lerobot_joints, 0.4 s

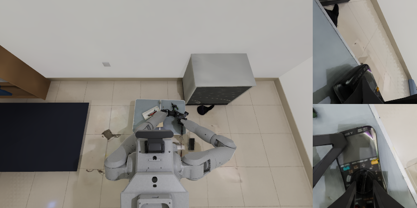R joints -24 -58 71 97 -116 0 -48, 441 -301 44, 34 -6 -94, -47 -87 -11, 22. L joints 33 -9 -64 -23 60 18 45, 508 -297 39, 2 -95 -32, -50 -29 82, 0. Camera 56 -3 1558, 36 -1 -93, 0 -100 1
{"right_j1.pos": -23.7, "right_j2.pos": -57.7, "right_j3.pos": 71.0, "right_j4.pos": 96.6, "right_j5.pos": -115.6, "right_j6.pos": -0.3, "right_j7.pos": -47.7, "right_grip.pos": 25, "left_j1.pos": 33.3, "left_j2.pos": -9.0, "left_j3.pos": -64.4, "left_j4.pos": -23.3, "left_j5.pos": 60.1, "left_j6.pos": 17.7, "left_j7.pos": 44.9, "left_grip.pos": 0}

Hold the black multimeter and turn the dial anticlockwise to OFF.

{"right_j1.pos": -23.7, "right_j2.pos": -57.7, "right_j3.pos": 70.9, "right_j4.pos": 96.7, "right_j5.pos": -115.7, "right_j6.pos": -0.3, "right_j7.pos": -47.5, "right_grip.pos": 2, "left_j1.pos": 33.2, "left_j2.pos": -8.9, "left_j3.pos": -64.4, "left_j4.pos": -23.3, "left_j5.pos": 60.2, "left_j6.pos": 18.5, "left_j7.pos": 44.3, "left_grip.pos": 0}
